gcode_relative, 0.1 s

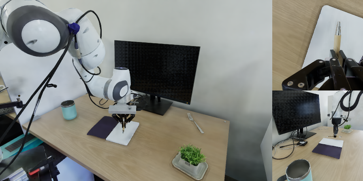R 588 113 71, 1 3 -100, -78 62 1, 10. Camera 218 -519 620, 54 74 -41, 81 -59 -1

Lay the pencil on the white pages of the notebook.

G91 G1 X0.3 Y5.2 Z-6.7 A0.2 B-0.1 C0.1 S0.2
